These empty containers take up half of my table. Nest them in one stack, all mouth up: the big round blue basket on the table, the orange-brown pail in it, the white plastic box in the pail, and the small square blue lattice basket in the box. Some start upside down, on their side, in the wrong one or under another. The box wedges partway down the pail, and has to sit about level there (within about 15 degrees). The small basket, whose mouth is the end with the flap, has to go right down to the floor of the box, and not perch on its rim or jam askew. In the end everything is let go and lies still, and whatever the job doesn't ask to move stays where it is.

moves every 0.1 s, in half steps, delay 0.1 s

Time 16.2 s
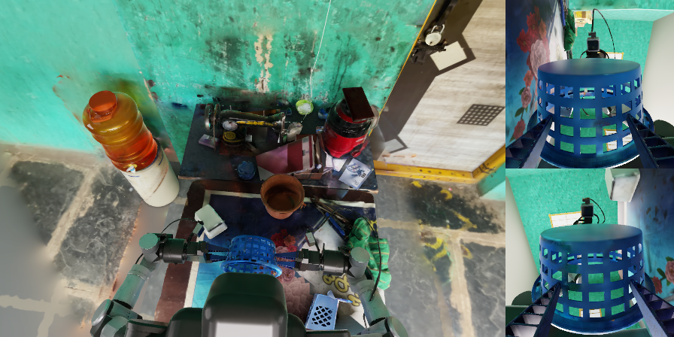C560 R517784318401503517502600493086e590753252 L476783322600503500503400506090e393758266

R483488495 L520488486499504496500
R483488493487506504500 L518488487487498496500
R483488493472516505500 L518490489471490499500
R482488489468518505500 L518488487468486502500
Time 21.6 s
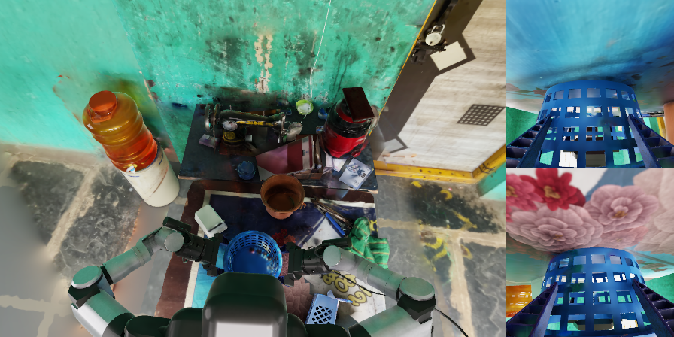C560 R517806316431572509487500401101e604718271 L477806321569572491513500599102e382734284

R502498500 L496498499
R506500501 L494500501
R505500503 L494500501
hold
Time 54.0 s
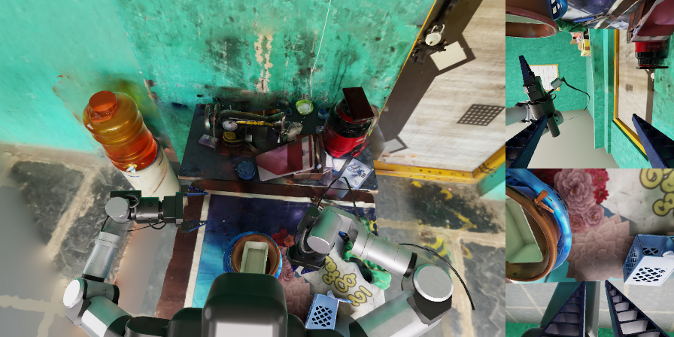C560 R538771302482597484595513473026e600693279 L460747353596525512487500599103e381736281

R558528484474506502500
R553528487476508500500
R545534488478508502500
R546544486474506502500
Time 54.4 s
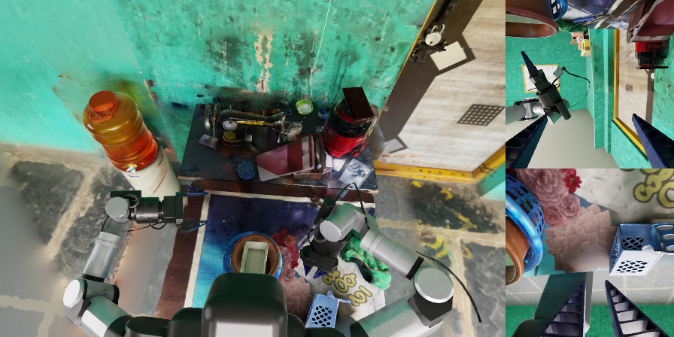C560 R548777299479593469594510468026e602697278 L460747353596525512487500599103e381736281

R542540487476506502500
R531546489476506502500
R525552490476506502500
R522552488476506502500
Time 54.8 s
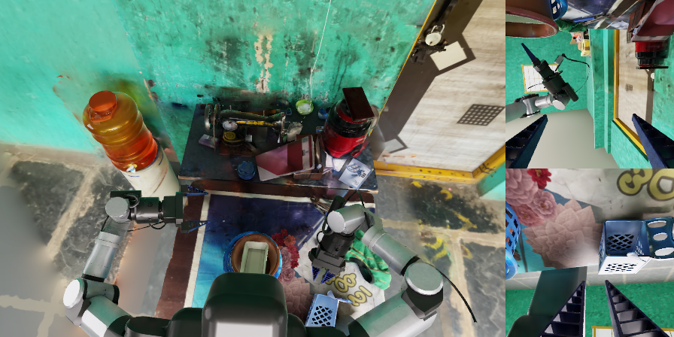C560 R555786296476585453593506463026e600703280 L460747353596525512487500599103e381736281

R513528496488504500500
R506524497490504500500
R502526498488502500500
R501528496488502500500e481518521
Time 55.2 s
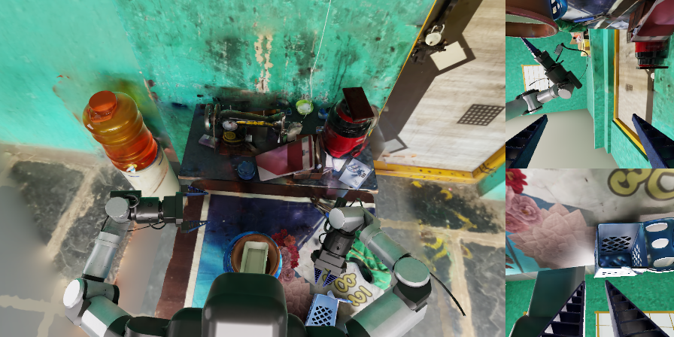C560 R557792295474580446592503461026e597709284 L460747353596525512487500599103e381736281

R502522498492502499500e485510519
R504518501494502499500
R500514502
R500514500494502501500
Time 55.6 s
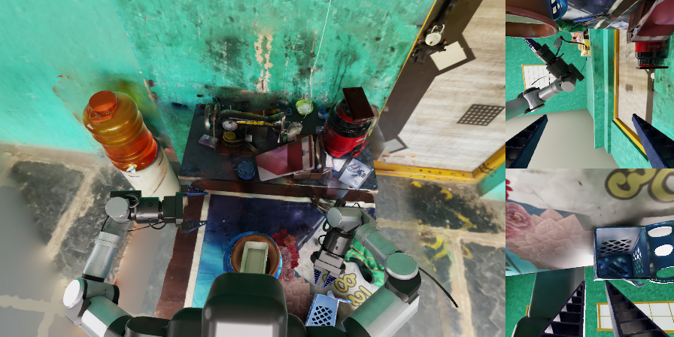C560 R557796294473577442591501459026e595713287 L460747353596525512487500599103e381736281

R500514498494500501500
R502514498494500499500
R502510498
R502506500
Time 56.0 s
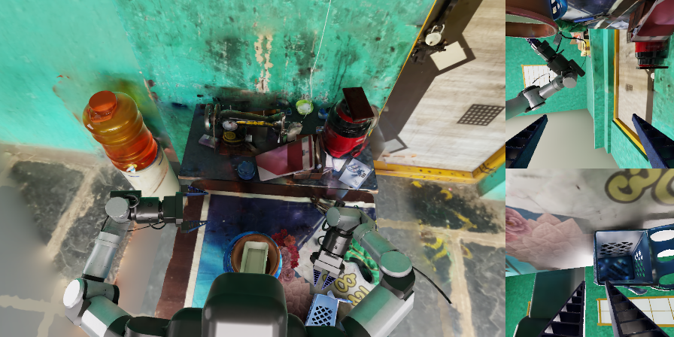C560 R557799294473575439591500459026e593715288 L460747353596525512487500599103e381736281

Re495494507
Re495492507
hold
hold
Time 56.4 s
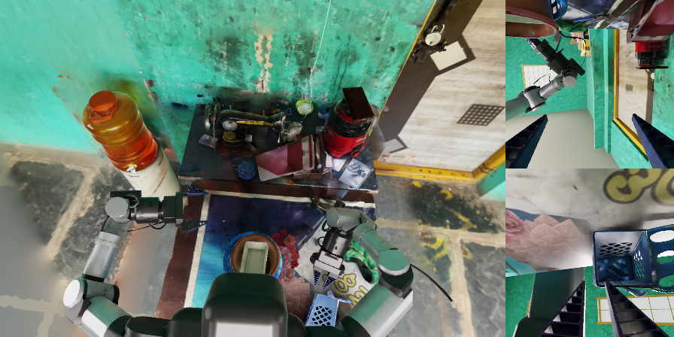C560 R557799294473574439591500459026e592714289 L460747353596525512487500599103e381736281

hold
hold
hold
hold
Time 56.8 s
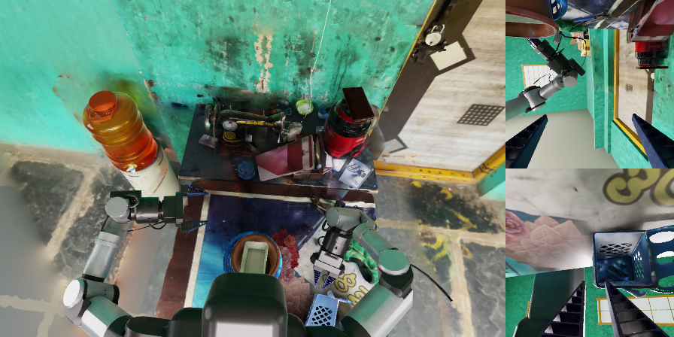C560 R557799294473574439591500459026e592714289 L460747353596525512487500599103e381736281

hold
R491522483
R482544465502498498500
R488536464
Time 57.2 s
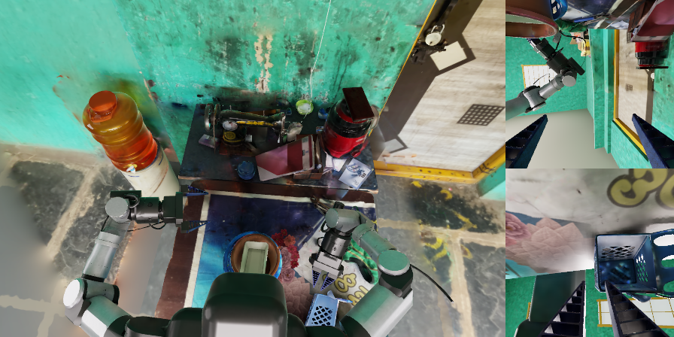C560 R556803291474575440591499459026e593715288 L460747353596525512487500599103e381736281

R492520477
R495518485
R495518483
R495516485
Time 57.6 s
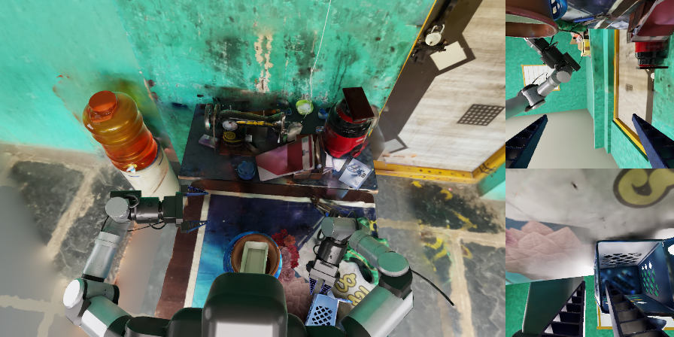C560 R554807288474575440592499460026e593717287 L460747353596525512487500599103e381736281

R498510490
R499504494
R500500498500500500474
R500500498500500500473
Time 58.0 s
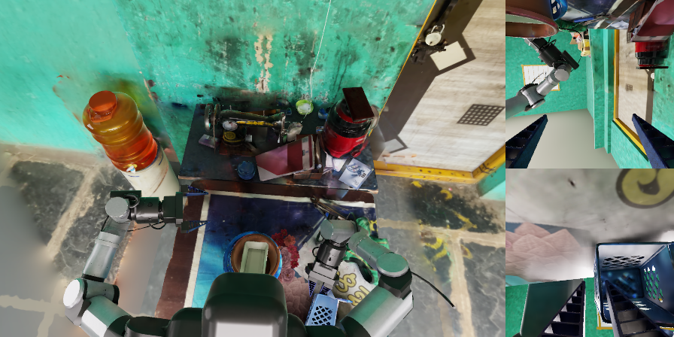C560 R554808287474575439592499460013e593718287 L460747353596525512487500599103e381736281

R502500498500500500487
hold
hold
hold
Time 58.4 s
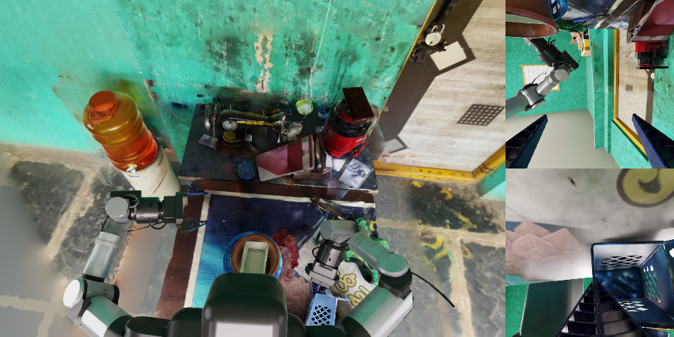C560 R554808286474575439592499460003e594716286 L460747353596525512487500599103e381736281

R500464500
R500426500
R497406505
R498406502
R498444500
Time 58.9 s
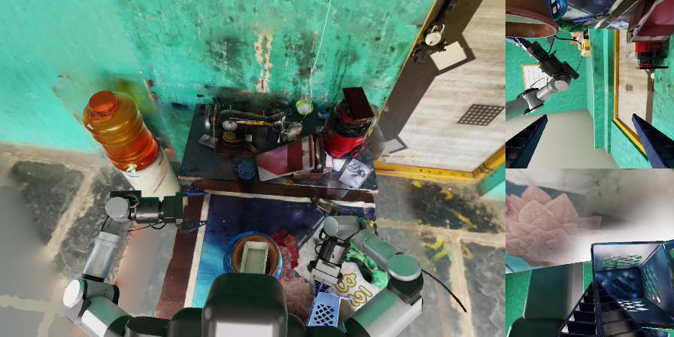C560 R554792286474575439591499459003e597710285 L460747353596525512487500599103e381736281

R498484502
hold
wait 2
R499474504509490507498
R501448508520478513498
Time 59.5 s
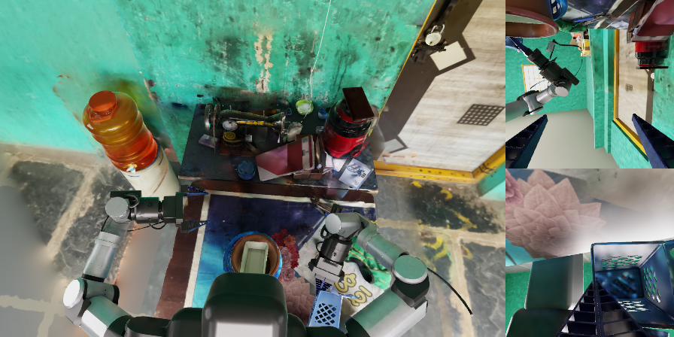C560 R554788286474576440593501462003e599705282 L460747353596525512487500599103e381736281

R498436514527474516498
R495436515527474516498
R489438516527476516498
R485438517527476518498
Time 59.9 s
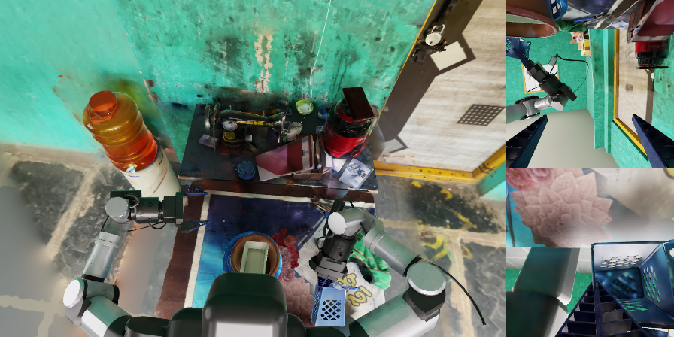C560 R553776289475584451597518481003e602696277 L460747353596525512487500599103e381736281

R481442518527474518498
R477444520529474515498
R471444521529476515498
R467446522527476518498
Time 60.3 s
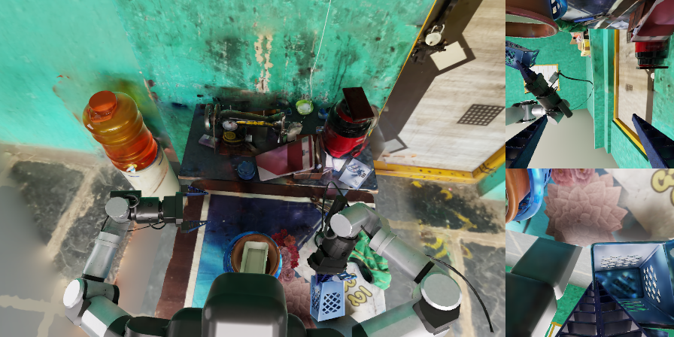C560 R549764293473589464595531503003e603690273 L460747353596525512487500599103e381736281

R463450523527474518498
R461452523527474516498
R457456524527476516498
R455460524527476516498
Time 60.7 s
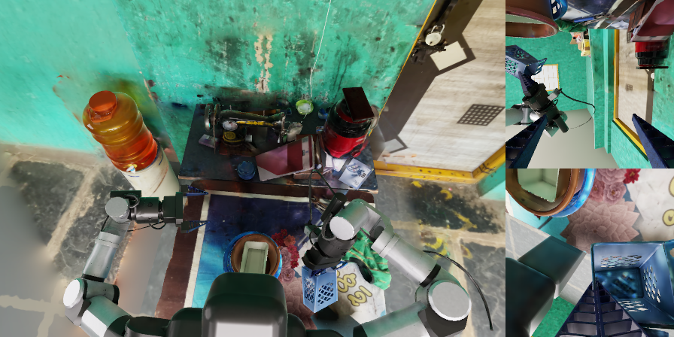C560 R541755298467591475588539527003e603686271 L460747353596525512487500599103e381736281

R453464522527476516498
R449466523527476518498
R445470522527476518498
R443474522527476516498
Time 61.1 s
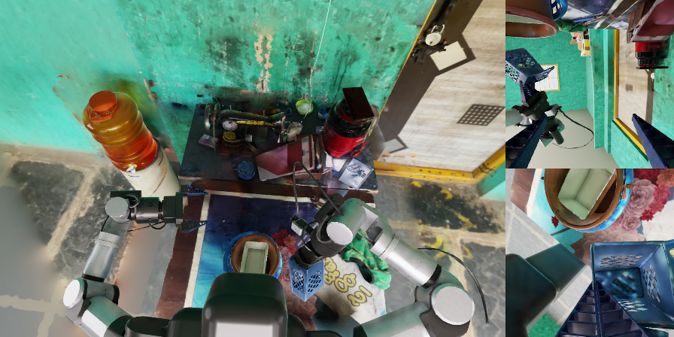C560 R531748302460590487577542549003e603685271 L460747353596525512487500599103e381736281

R441480520527474516498
R441484520527474516498
R440490518527474516498
R438492517527474516498
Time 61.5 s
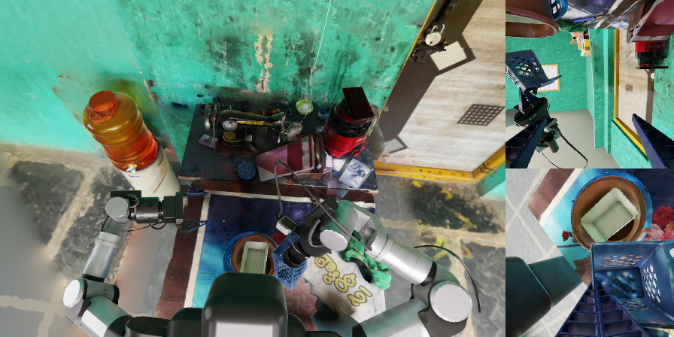C560 R519745307451587496561538569003e602685273 L460747353596525512487500599103e381736281

R438498515527476516498
R438502515527476516498
R443508510523476514498
R452508506518480513498
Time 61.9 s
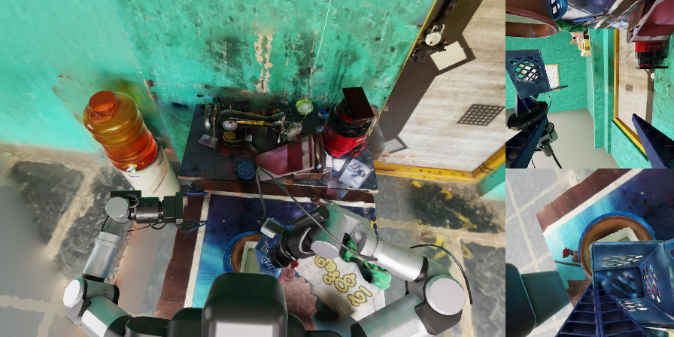C560 R506745311442581503544529585003e600687277 L460747353596525512487500599103e381736281

R462508505516484511498
R478504504509492507498
R484504501507494505498
R480506503509492505498
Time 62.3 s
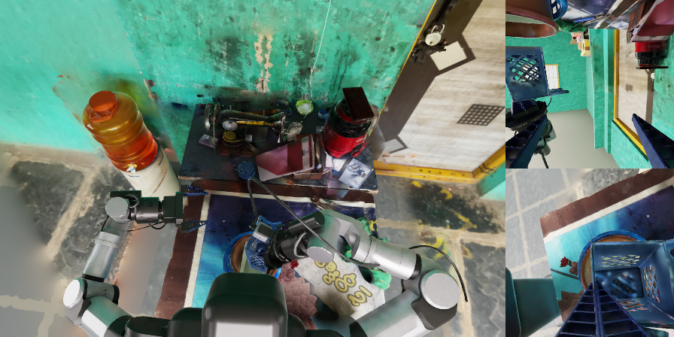C560 R501746312437578505536523590003e600689279 L460747353596525512487500599103e381736281

R480508501507490505498
R484506501505492505498
R488504502505496503498
R488504502507496503498
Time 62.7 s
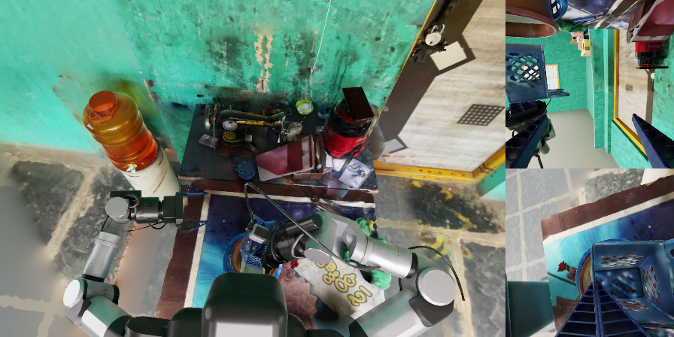C560 R498748312435575506531520593003e599691280 L460747353596525512487500599103e381736281

R486504500507494503498
R486506498505494503498
R492504499
hold
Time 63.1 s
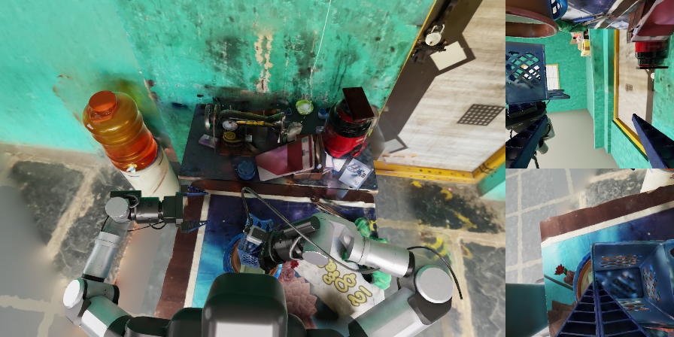C560 R495748312433574506528517594003e599692281 L460747353596525512487500599103e381736281

hold
hold
R500530500498500498498
R502560500495500497498
R504562497493500497498
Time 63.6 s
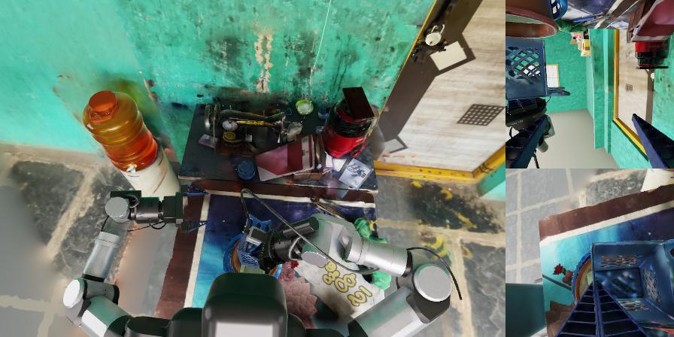C560 R495754313434575505528518594003e599694282 L460747353596525512487500599103e381736281

R504560499
R502564502
R502562498
R502550498
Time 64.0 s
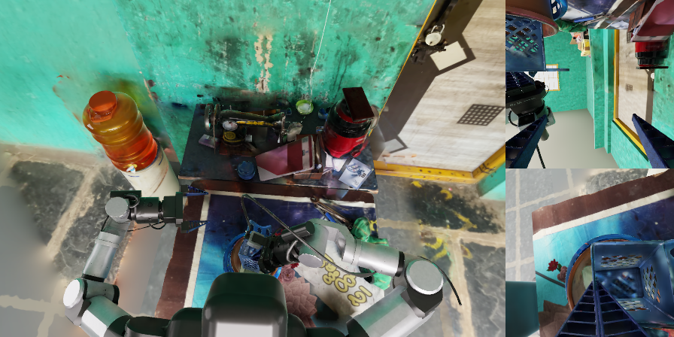C560 R496767313434575504528519594003e598700283 L460747353596525512487500599103e381736281

R502540498
R502532500
R500526500
R500518500
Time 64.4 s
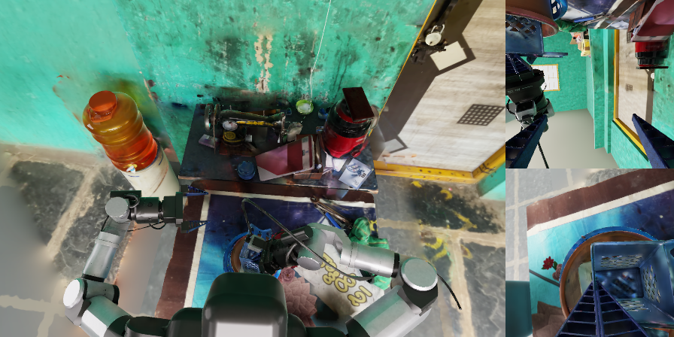C560 R496774313434575504528519594003e598703283 L460747353596525512487500599103e381736281

R500514500
R500514502
R500512500
R500512500
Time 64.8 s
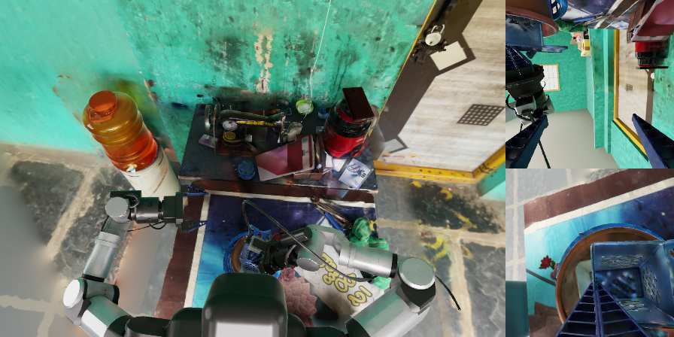C560 R496776313434575504528519594003e598705284 L460747353596525512487500599103e381736281

R500512500
R502514500
R500508502
R502506500
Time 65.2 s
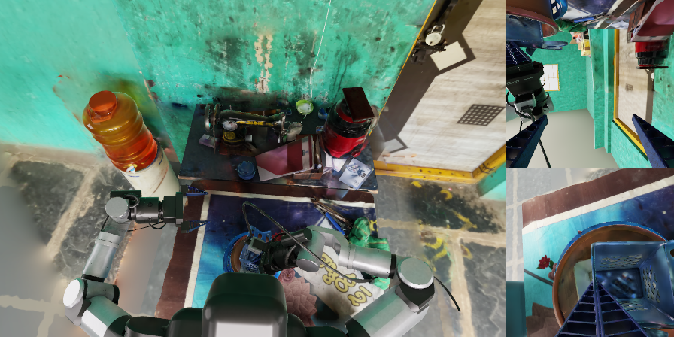C560 R496778313434575504528519594003e598706284 L460747353596525512487500599103e381736281

R502504500
R502504500
R502504500
R502504500
R502504500
R502504500
R502504500
R502504500
R502504500
R502504500
R502504500
R504504499
R504502499498500498519
R502502500498500498519
R500502500500500500513
hold
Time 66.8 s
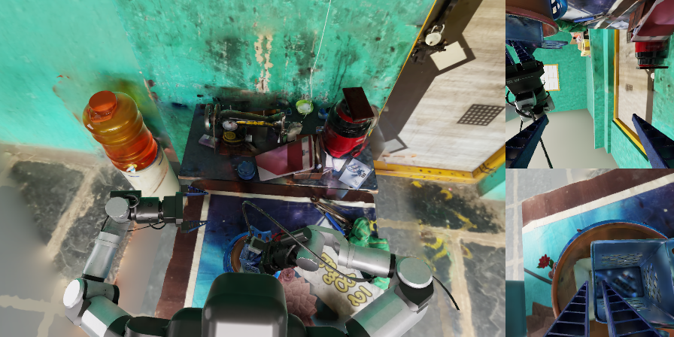C560 R496779313434575504528519594020e598706283 L460747353596525512487500599103e381736281

hold
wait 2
R528468499
R554436497
R565422501
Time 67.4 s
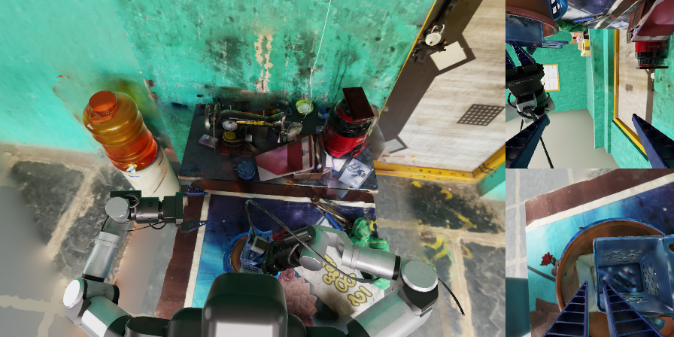C560 R502773312434575503528521594020e601701279 L460747353596525512487500599103e381736281

R563422499
R557432502502500500507
R551442501502500498507
R535462502502502498524
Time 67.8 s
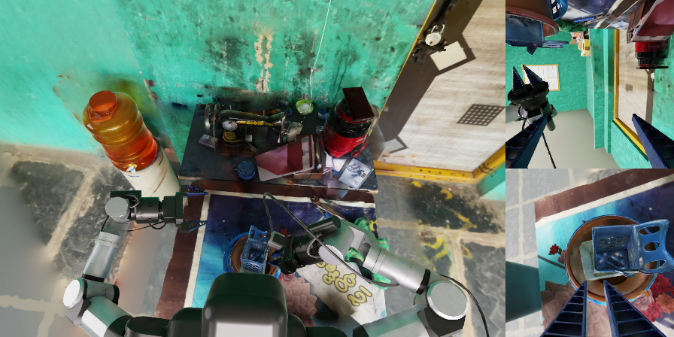C560 R514759311434575503528521594026e606692268 L460747353596525512487500599103e381736281

R519476505502500500520
R514482502500500500530
R517482503502500500521
R516482501502500500530
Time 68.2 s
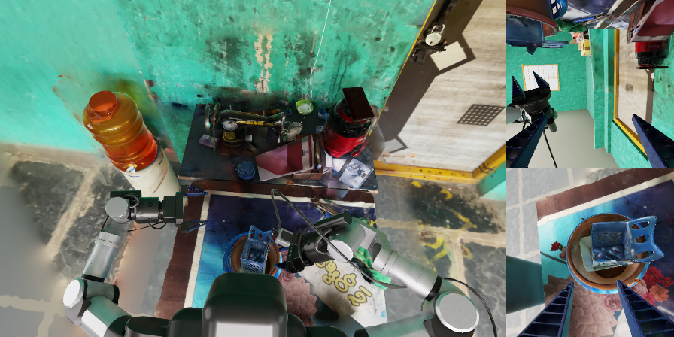C560 R517754311435576503528520594063e607688264 L460747353596525512487500599103e381736281

R514482502500500500521
R514482502500500500530
R517482503502500500521
R511490502502500500511
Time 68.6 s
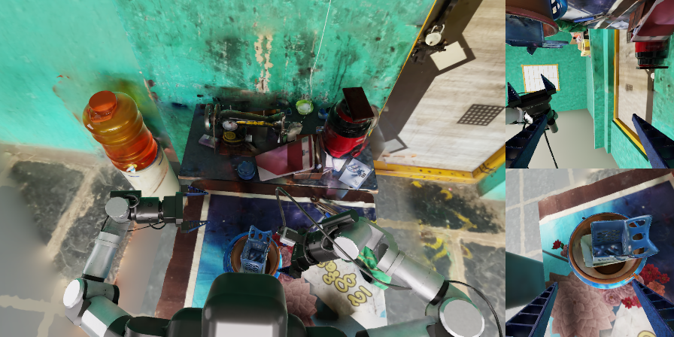C560 R520751311434575503528520594101e607687261 L460747353596525512487500599103e381736281

R502496502
hold
hold
hold
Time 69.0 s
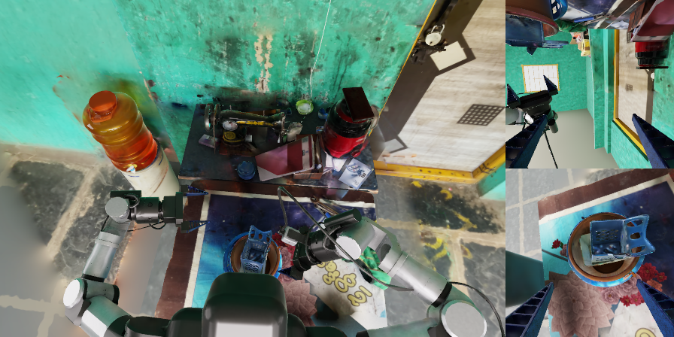C560 R521751311435576504528520594102e607686261 L460747353596525512487500599103e381736281

hold
hold
hold
hold
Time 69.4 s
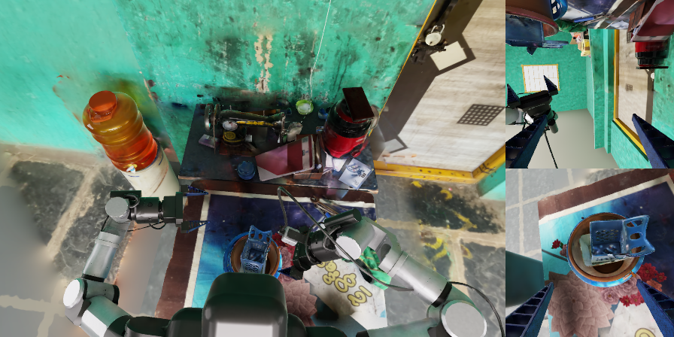C560 R521750311435576504528520594102e607686261 L460747353596525512487500599103e381736281

hold
hold
hold
hold
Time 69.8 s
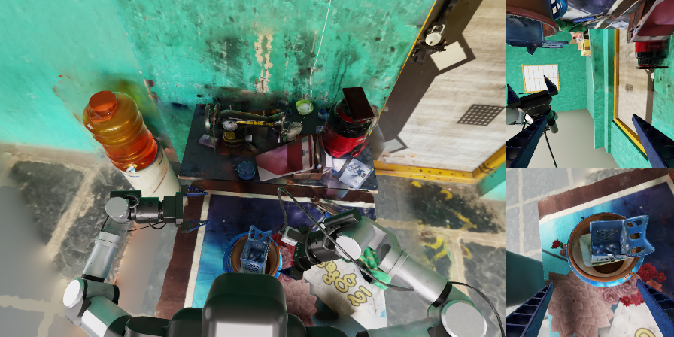C560 R521750311435576504528520594102e607686261 L460747353596525512487500599103e381736281

hold
hold
hold
hold
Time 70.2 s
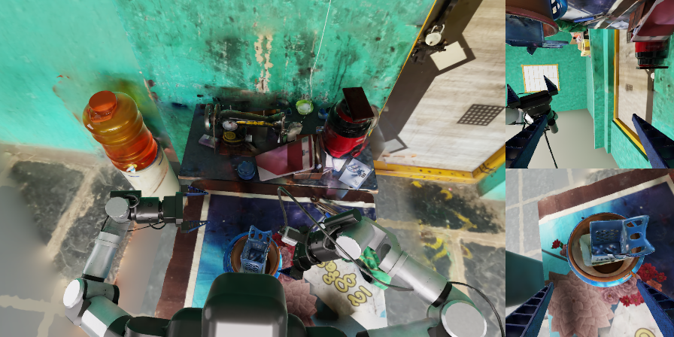C560 R521750311435576504528520594102e607686261 L460747353596525512487500599103e381736281

done
